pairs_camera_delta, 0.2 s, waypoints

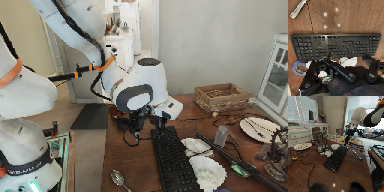R 74 174 662, 17 79 58, -12 -57 81, 85. Camera 617, -2 -89 -46

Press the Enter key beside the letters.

position x=+1 y=-2 z=+1 rotation rx=+0.4 ry=+0.0 rz=-0.1 grip=-1
